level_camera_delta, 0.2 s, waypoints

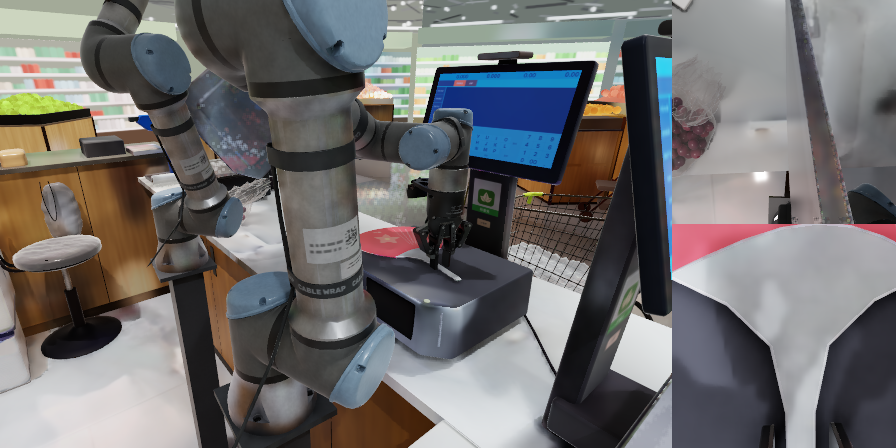R 226 376 770, 0 100 0, 93 0 37, 30. L -272 -85 1226, 8 99 8, 58 2 -82, 24. Camera 522, 0 35 94, 100 1 0

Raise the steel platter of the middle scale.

R500503499500500500499 L500500500500500500476
